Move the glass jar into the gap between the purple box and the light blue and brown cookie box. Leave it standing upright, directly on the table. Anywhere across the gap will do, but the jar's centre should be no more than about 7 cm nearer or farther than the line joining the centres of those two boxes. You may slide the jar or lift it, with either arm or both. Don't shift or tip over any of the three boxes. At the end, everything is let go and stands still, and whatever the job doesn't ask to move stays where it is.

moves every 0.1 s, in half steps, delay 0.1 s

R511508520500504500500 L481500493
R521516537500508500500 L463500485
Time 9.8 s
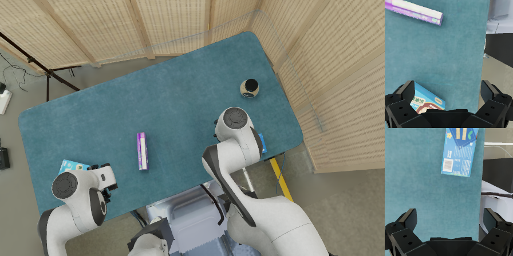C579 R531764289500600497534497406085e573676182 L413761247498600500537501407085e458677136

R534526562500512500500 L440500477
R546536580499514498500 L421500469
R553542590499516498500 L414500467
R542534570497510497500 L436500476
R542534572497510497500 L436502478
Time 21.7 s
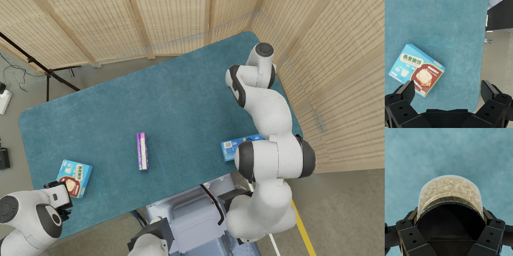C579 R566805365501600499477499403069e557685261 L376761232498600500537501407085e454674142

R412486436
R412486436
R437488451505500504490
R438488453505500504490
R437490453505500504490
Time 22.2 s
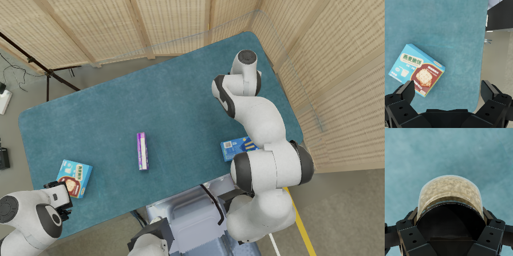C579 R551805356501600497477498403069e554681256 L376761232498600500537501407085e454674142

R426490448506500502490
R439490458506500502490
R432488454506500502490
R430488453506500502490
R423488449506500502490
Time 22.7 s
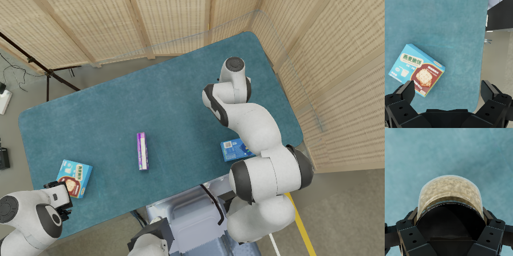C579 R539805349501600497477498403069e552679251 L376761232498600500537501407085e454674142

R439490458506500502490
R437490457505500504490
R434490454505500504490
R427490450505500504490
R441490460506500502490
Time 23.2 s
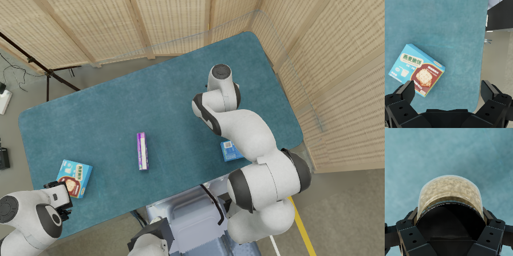C579 R527805342501600497477498403069e550677247 L376761232498600500537501407085e454674142

R437488457506500502490
R433488456506500502490
R424490451505500504490
R441490460505500504490
R437490459
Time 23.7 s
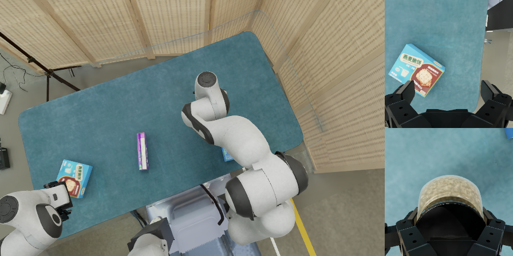C579 R513804335501600498477498403069e548676244 L376761232498600500537501407085e454674142

R435490457
R426490454
R442490463
R439490460
R435490459
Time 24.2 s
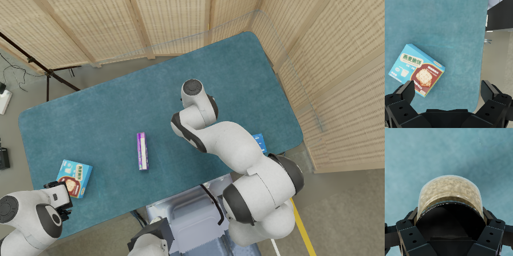C579 R501804328501600498477498403069e545676242 L376761232498600500537501407085e454674142

R428490454
R442490463
R438490462
R434490460
R425490458
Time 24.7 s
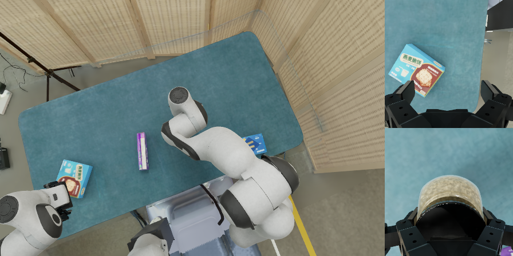C579 R489804321501600498477498403069e543676240 L376761232498600500537501407085e454674142

R439490466
R435492467
R430492470
R420492467
R432492476
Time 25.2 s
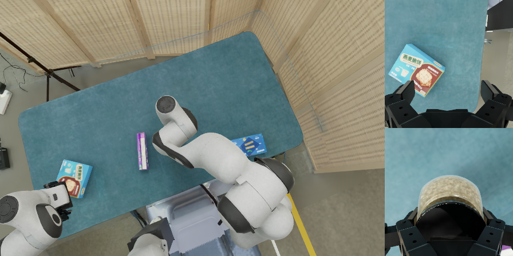C579 R477804313501600499477499403069e540676239 L376761232498600500537501407085e454674142

R427496473
R423500472
R414502467
R430502476
R426502475
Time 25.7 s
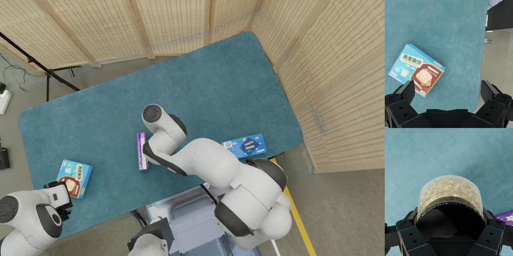C579 R464803306500600500477500403069e537677238 L376761232498600500537501407085e454674142

R423502472
R414500467
R430500474
R427500471
R423500470
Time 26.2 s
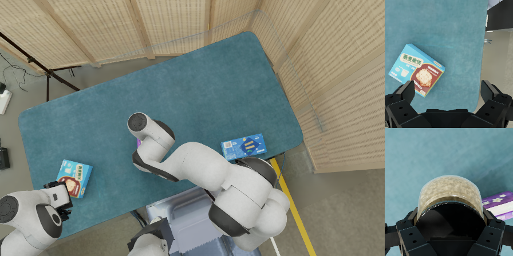C579 R451803299499600501477501403069e532679238 L376761232498600500537501407085e454674142

R414500465
R431500472
R426502468
R424502468
R414500465
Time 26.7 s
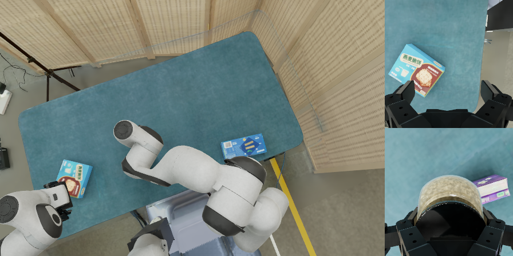C579 R439803292499600501477501403069e527681239 L376761232498600500537501407085e454674142

R429500473
R423500470
R420500467
R411500462
R427500471
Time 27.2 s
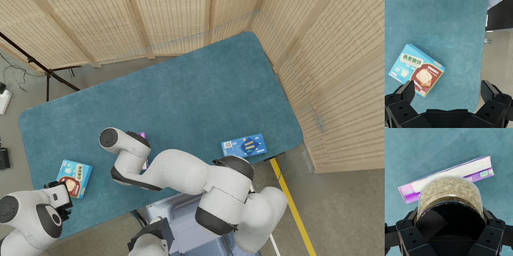C579 R427803286500600501477501403069e521685239 L376761232498600500537501407085e454674142

R423506470
R421510469
R412514465
R427510471
R440536477
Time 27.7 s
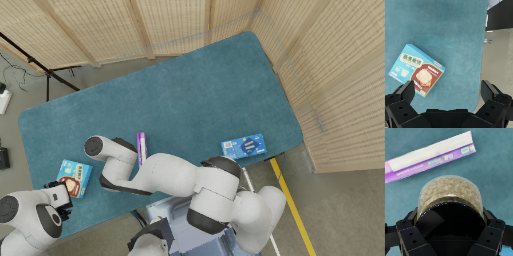C579 R414804279500600501477501403069e514689239 L376761232498600500537501407085e454674142

R454558487
R463574492
R468566497
R471560500
R474550503
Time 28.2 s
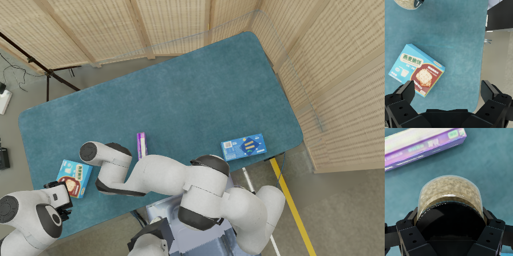C579 R409814275502600500477500403069e508696241 L376761232498600500537501407085e454674142

R476540506
R477534506
R479528507
R479522507
R482520505
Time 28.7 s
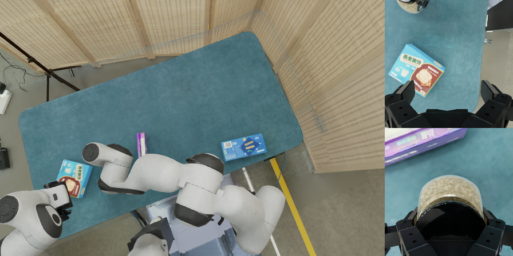C579 R408822275502600499477500403069e505700243 L376761232498600500537501407085e454674142

R482520505
R482520505
R482520505
R482514505
R482508505
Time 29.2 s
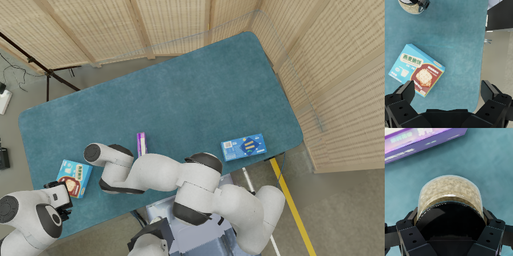C579 R408825275502600499477500403069e503701243 L376761232498600500537501407085e454674142

R484506506
R484506506
R486506504
R491506504
R496506501
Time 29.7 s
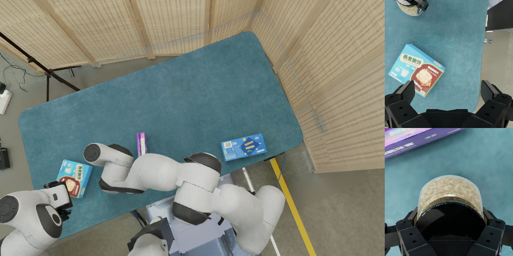C579 R406825276500600500477500403069e503702243 L376761232498600500537501407085e454674142

R498506499
R500506500
R500506500
R500506500
R500506500
R500506500
R500506500
R500504500
R500504500
R500504500
R500504500500500500516
R500504500500500500516
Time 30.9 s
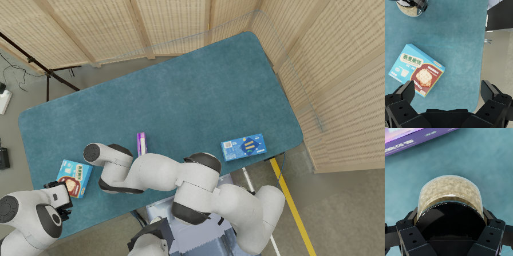C579 R406825276500600500477500403069e503703243 L376761232498600500537501407085e454674142

R500504500500500500516
R502502499501500498510
R502492499
R502484501
R502486499
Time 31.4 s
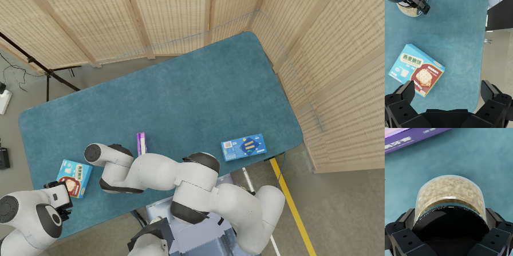C579 R405828276500600500477500403085e502704244 L376761232498600500537501407085e454674142

R507488498
R509490498
R511492497
R511492497
R509468498
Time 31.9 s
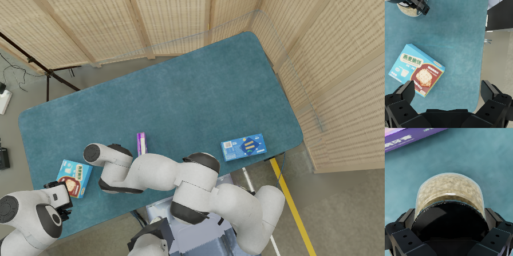C579 R405827276500600500477500403085e502703243 L376761232498600500537501407085e454674142

R507446498
R505408497
R503378497
R504370495
R503374490
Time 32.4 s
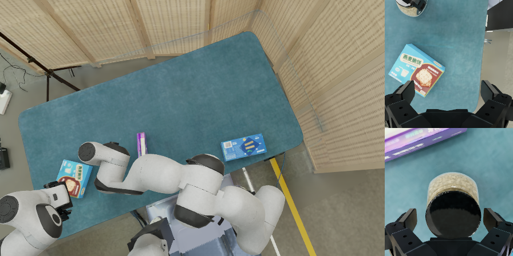C579 R406811277501600503477503403085e506698241 L376761232498600500537501407085e454674142

R502418486495500503500
R501460484493500502500
R499496483491500502500
R499514483491500502500
R499518483491500502500
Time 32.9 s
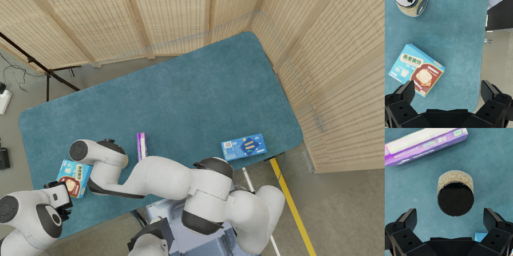C579 R406799278501600504476504403085e510692238 L376761232498600500537501407085e454674142

R497516482491500502500
R496514486493498502500
R496510493495498503500
R496504499
R497500503
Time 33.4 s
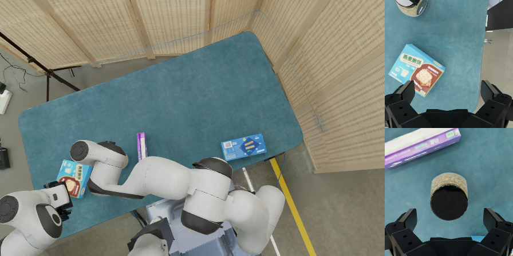C579 R406801275502600501475501403085e510693239 L376761232498600500537501407085e454674142

R496498505
R496498505
R497500503
hold
hold
